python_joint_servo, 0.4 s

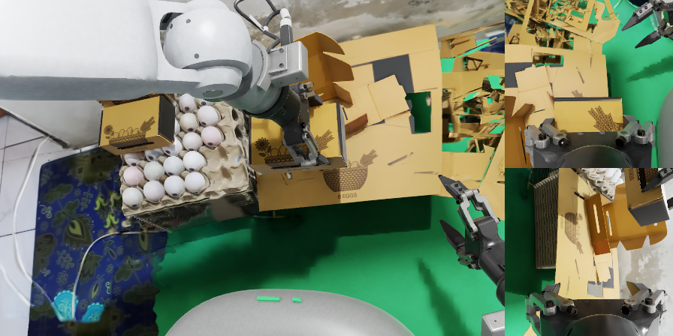R joints -105 42 37 114 -44 13 -6, 364 -257 274, 74 46 -48, 52 6 85, 97. L joints 124 85 -71 -93 -101 29 15, 444 -82 358, 6 -27 -96, -99 -11 -3, 87. Camera 161 -203 1006, 32 33 -89, 10 -94 -32
right.servo_j([-1.839, 0.734, 0.650, 1.982, -0.770, 0.235, -0.109])
right.gripper.move(0.097)
left.servo_j([2.160, 1.483, -1.231, -1.623, -1.756, 0.507, 0.269])
left.gripper.move(0.087)

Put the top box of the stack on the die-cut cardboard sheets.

left.servo_j([2.318, 1.548, -1.281, -1.538, -1.757, 0.534, 0.166])
left.gripper.move(0.084)
